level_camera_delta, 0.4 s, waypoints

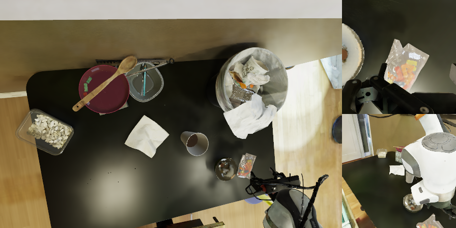R 594 705 -320, 12 93 34, 96 -20 21, 88. Camera 840, 21 98 -5, 98 -21 0

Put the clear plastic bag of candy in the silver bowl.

R519527512472545520499
